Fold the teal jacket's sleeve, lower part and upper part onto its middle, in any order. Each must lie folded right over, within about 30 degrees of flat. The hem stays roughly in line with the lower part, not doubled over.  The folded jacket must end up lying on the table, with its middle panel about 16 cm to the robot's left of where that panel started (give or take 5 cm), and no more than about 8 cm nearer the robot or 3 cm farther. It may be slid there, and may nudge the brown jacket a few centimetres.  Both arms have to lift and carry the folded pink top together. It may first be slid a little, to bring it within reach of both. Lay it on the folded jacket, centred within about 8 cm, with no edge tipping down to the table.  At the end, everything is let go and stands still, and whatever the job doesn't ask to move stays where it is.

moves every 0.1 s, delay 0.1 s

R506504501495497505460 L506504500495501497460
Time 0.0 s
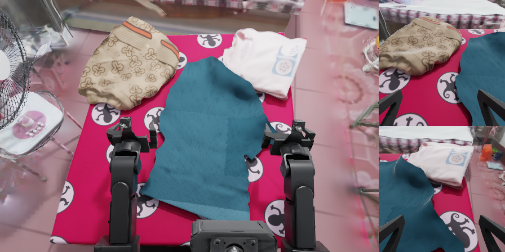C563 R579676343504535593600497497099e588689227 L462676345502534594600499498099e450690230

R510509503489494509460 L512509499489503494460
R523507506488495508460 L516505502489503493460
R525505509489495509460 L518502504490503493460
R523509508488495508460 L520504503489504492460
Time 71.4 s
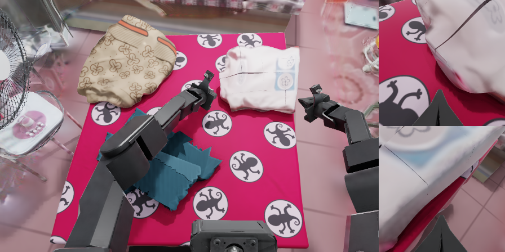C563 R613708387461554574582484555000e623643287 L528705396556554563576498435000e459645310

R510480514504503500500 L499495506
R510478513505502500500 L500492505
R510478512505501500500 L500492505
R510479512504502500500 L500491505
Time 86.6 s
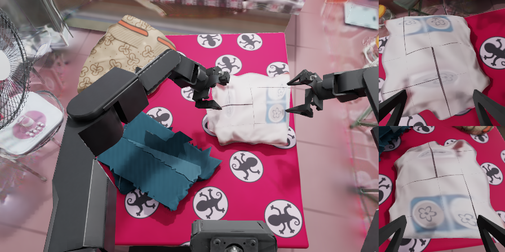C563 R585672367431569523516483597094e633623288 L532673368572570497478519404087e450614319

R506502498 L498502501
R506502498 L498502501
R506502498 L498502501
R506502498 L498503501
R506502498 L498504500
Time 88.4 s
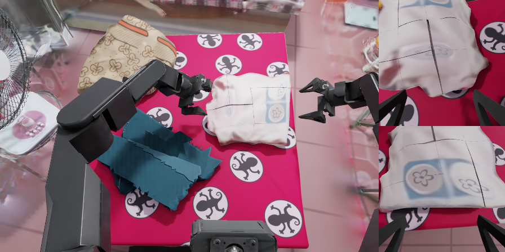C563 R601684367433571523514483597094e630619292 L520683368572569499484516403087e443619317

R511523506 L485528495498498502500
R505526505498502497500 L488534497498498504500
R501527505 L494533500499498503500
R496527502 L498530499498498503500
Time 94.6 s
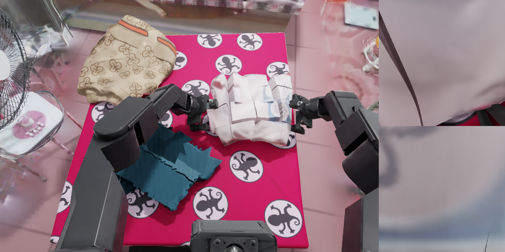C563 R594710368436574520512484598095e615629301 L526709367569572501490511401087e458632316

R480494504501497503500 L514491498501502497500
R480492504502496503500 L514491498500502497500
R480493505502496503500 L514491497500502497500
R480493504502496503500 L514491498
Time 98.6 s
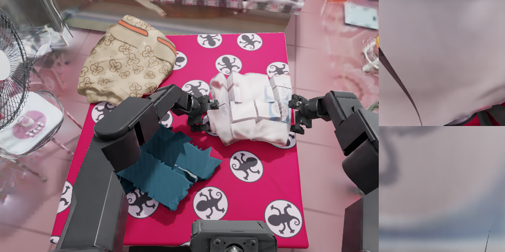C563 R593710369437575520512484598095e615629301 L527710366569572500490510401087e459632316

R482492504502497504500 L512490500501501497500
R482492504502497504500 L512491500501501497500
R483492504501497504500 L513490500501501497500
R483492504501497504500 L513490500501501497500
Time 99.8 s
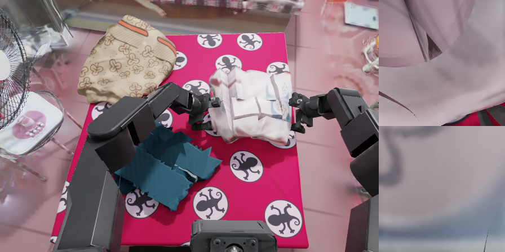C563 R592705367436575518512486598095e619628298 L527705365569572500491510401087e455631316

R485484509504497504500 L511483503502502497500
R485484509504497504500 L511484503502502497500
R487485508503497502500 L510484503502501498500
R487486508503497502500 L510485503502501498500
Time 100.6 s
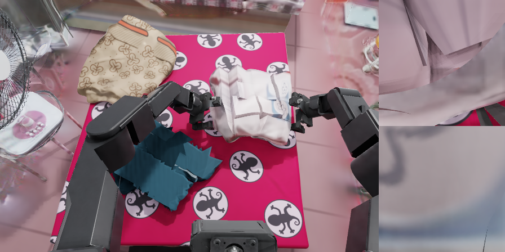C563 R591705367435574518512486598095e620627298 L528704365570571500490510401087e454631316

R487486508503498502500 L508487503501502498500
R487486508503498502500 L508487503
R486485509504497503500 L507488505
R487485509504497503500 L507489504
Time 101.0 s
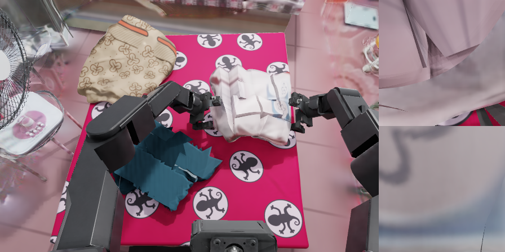C563 R591705367435574518512486598095e620627298 L528703365571571500490509401087e454631316

R488486508503497502500 L507489504
R488486508503498502500 L507489504
R488486508503498502500 L508489504
R487485508503498502500 L507489504
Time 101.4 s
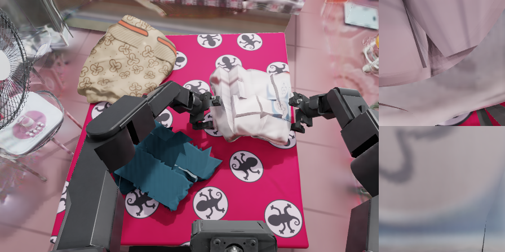C563 R591705367436574518511486598095e620627298 L528703365571571500490509401087e454631316

R487485508503497503500 L508489504
R487484508503497504500 L507489504
R489487508503498501500 L508489503
R490487509503498501500 L508489503
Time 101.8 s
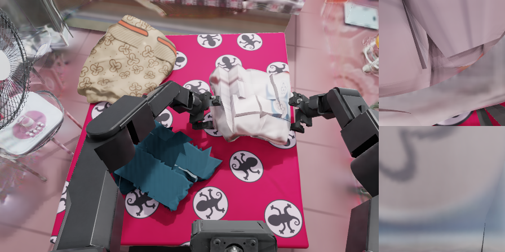C563 R591705367436575518511486598095e620627298 L528703365571571500491509401087e454631316

R487485508503498503500 L508489503
R489487508503498502500 L508490502
R489487508503498502500 L507492500
R490487508503498502500 L507493500
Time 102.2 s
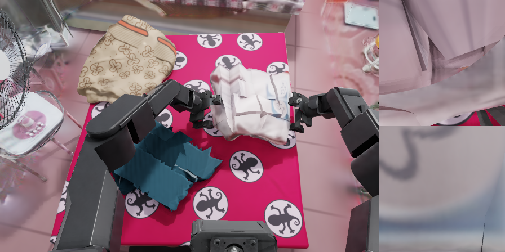C563 R591705367435574518511486598095e620627298 L529702366571571500490510401087e454630316

R490487508503498502500 L507493500
R490488507503498501500 L507492500
R491488508503498501500 L507493500
R490487507503498502500 L507493500
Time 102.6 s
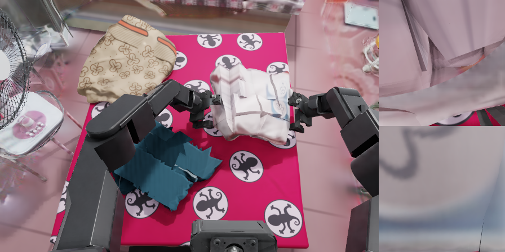C563 R590705367435574518511486598095e620627298 L529702366571571500490510401087e454630316

R491488507502499502500 L507493500
R491488508503499502500 L507493500
R491487508503499502500 L507493500
R491487507503499502500 L507493500
R491487508503498502500 L507493500
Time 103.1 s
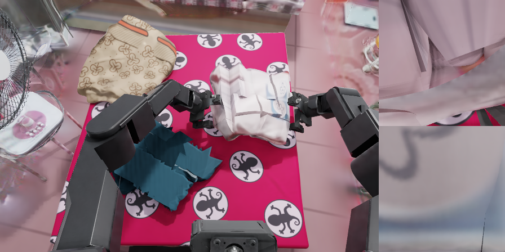C563 R590705367435574518511486598095e620627298 L529702366571571500490510401087e454630316

R491487507502498503500 L507493500
R492489507502499502500 L507493500
R493489508503499501500 L507493500
R492489507503499501500 L507493500
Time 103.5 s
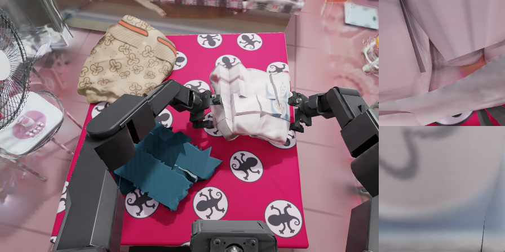C563 R590704367435574518511486598095e620627298 L529702366571571500490510401087e454630316

R492489507502498502500 L507493500
R491488507502498502500 L507493500
R493490508 L507493500
R491489508503499501500 L507493500
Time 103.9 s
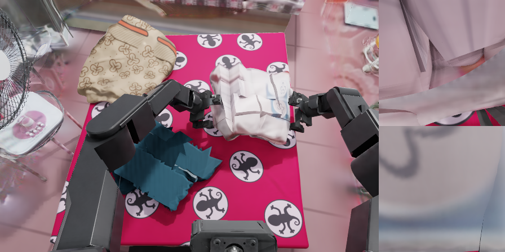C563 R590704367435574518511486598095e620627298 L529702366571571500490510401087e454630316

R491489507503499501500 L507493500
R491488507502498502500 L507493500
R491488506502498503500 L506493500
R492489507 L507493500
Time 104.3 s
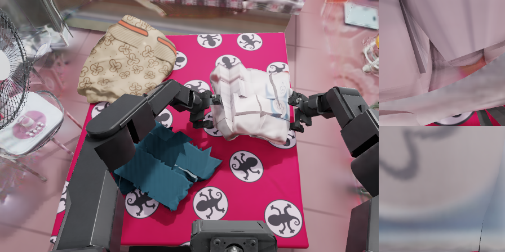C563 R590704367434573518511485598095e620627298 L529702366571571500490510401087e454630316

R492490507 L506493500
R492490508 L506493500
R491473507 L507477500
R490456506 L507460500
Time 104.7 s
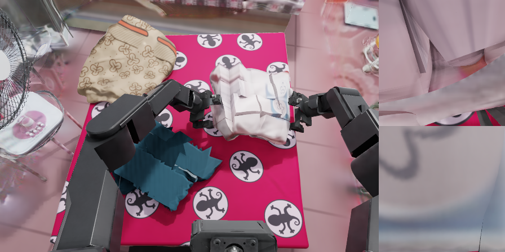C563 R590704366436575516511488599095e622627297 L528702365569572500491509401087e452629316

R486438507506498503500 L504446500503503497500
R483435507507499503500 L499444499504503497500
R474443498506499503500 L489454493502504498500
R468453490505500503500 L482462489501506499500
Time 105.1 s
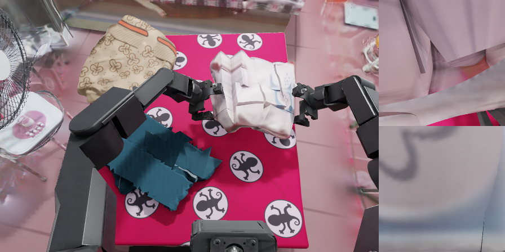C563 R588685366437575520514486598095e629626290 L526684366570571500490510401087e444625315

R462468482504500504500 L478473487501507499500
R462479479504500502500 L480478486502507498500
R470484483503499501500e509503488 L486485488502506499500
R470484482503499501500e508500490 L484488488501506499500
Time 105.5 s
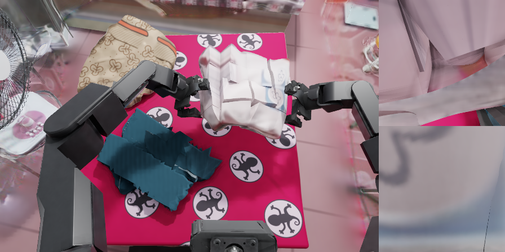C563 R576679360436573524519486597095e634631283 L515678362571571496485510402087e434621313

R467485481503501500500 L481487488501507499500e483499492
R467489479502498502500 L482489490502506500500e484499493
R464493476501498502500 L484491490501504498500
R465494476501501500500 L478496488500505500500
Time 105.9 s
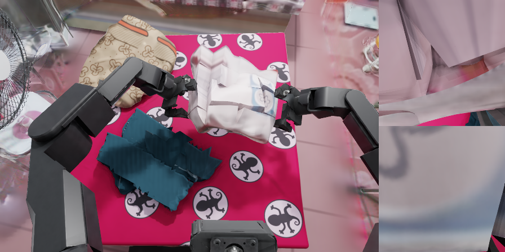C563 R567676355439574528526485595095e636632279 L507674359571570492478511403087e427620310

R466491477 L478497490500504500500
R467492478502499502500 L479496491501504499500
R467494479501503502500 L478495489501506499500
R467494477 L479496490500504500500
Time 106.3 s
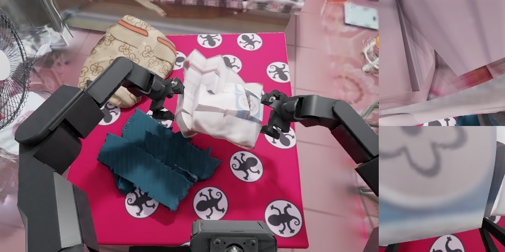C563 R557675348440574532530483594095e636636277 L496674356569571487472511405087e421618308

R466494478501499502500 L479497491500503499500e485488493
R465494481501503501500 L475496490501504499500e483486492
R466494480 L472500491501504503500
R464495478501499502500 L476497491501504500500
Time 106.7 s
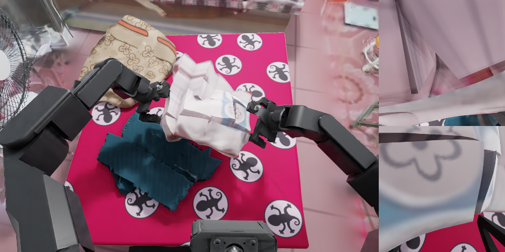C563 R545675341440573534533484593095e633641276 L486674352569570484468510406087e416615305

R467497479501503501500 L476497490501505500500
R468496479 L478495491501504500500e488481494
R466497477501500502500 L477496491501504501500e489478495
R467498480501503500500e478526501 L473497490501506502500
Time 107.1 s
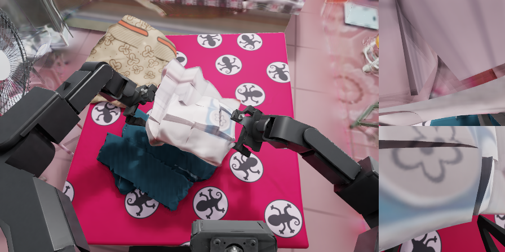C563 R537674336443573538538483591095e629647276 L479674350569570481463511408087e412613302

R467496479e479523501 L476498491500503501500
R467497479500501503500 L475500490500503501500
R472496484501505501500 L474499489500505500500
R470496482 L475498491500503501500
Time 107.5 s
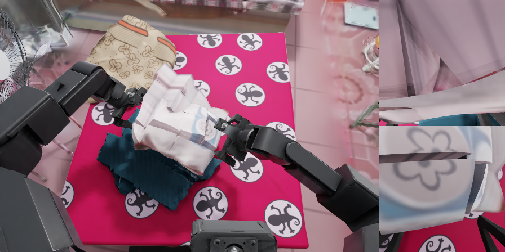C563 R526674330446573542545483588095e620657276 L469674346568569476457511411087e408607300

R467497480501500502500 L474500490501503502500e491483493
R469500481501503500500 L472502488500504501500e491483493
R470500480500501502500 L473501490500504502500
R468501479500501502500 L474504489500503501500
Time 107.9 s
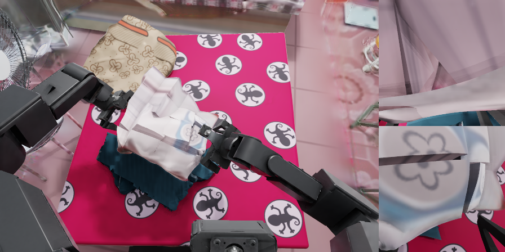C563 R516675325447573544548483586095e611663277 L460674344567570474453512412087e405603298

R471504481500503501500 L473507488500504501500
R469504479499501502500 L475506488499503501500
R473504482 L478508490
R479504486500501501500 L481508492500501502500
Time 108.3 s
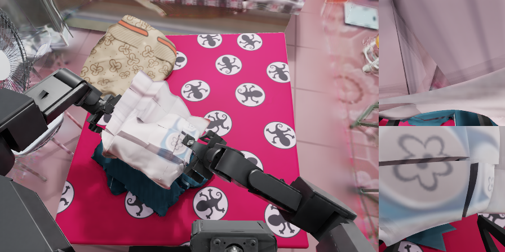C563 R504677318449572546552483584095e600670276 L451677341565570470449512415087e403601296

R484505490 L483508493499501502500
R484505491500501501500e487504501 L484508493499501501500
R489504495 L485507495
R490504496 L486507494
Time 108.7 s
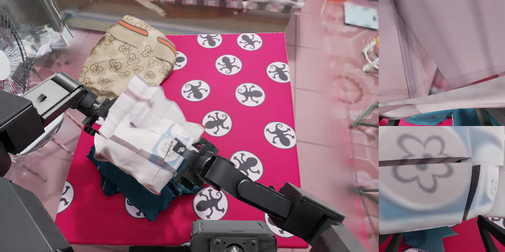C563 R500679314449572547554484583095e595673275 L448678339565570469446513417087e402601295

R492504499 L486507495
R492505498 L486507495499500502500
R492506498500502500500 L486508494
R491506498 L487508494
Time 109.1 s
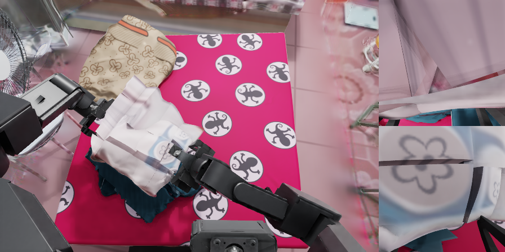C563 R498679314449571548554483582095e594674276 L445679339564570468445513417087e402601295

R492506498e493500503 L488508494
R495505499e497498505 L490507494
R498505500 L491507494
R499503503 L492507494
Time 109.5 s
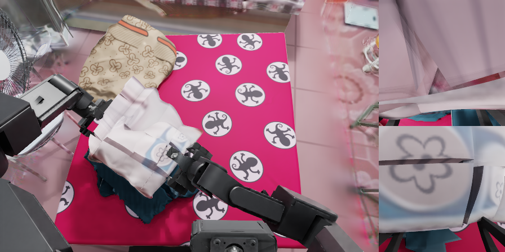C563 R496680312449571548555485582095e592675275 L445679339564570469445513417087e402601295

R499503503 L492507494
R499503503 L492507494
R499503503 L494506495
R499503503 L496505496
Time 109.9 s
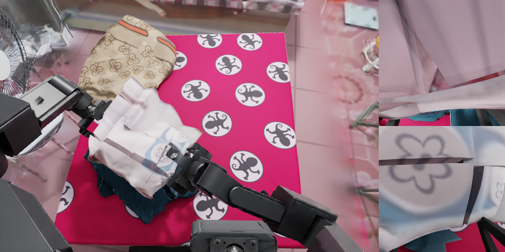C563 R496680312449571548555485582095e592675275 L444680339564570469445512417087e402601295

R499503503 L496504497
R500502503 L496504497
R499503503 L497503497
R499503504 L498503498
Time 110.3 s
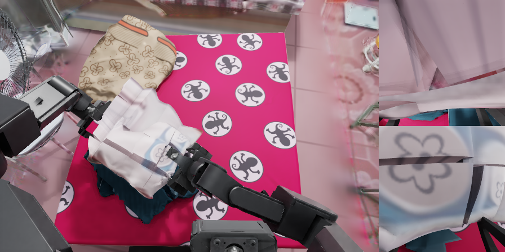C563 R496680312449571548555485582095e592675275 L443680338563571469446512417087e401601294

R500503504 L498503498
R500503504 L498502498
R500509504 L498508498
R500516504 L498514498
R501522503 L498517497
R503526502499501497500 L501517497
R505523501498501496500 L504512497
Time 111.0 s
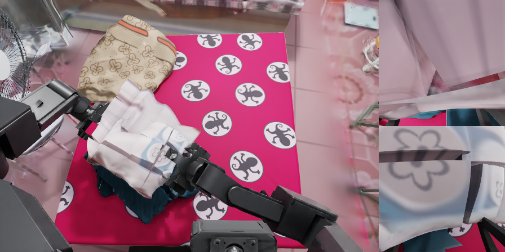C563 R494681313446569549555484582095e592675275 L441684339564571470447512416087e401603294

R506527500497501495500 L506512497
R506529501498502495500 L508513497
R507533500497502495500 L508514496498503500500
R507532498496501494500 L509511496498503499500
